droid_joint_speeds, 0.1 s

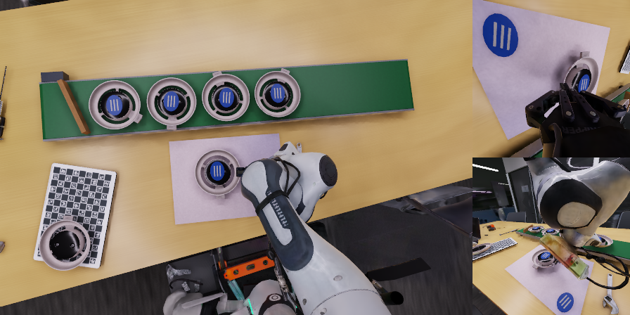R joints -10 5 10 -144 46 142 -36, 455 76 38, 3 46 -89, 6 89 46, 6. Camera 459 171 893, 5 -10 -99, -8 -99 9

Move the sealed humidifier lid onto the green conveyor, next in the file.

[0.01, -0.18, -0.02, -0.02, -0.11, -0.14, 0.14, 0.99]
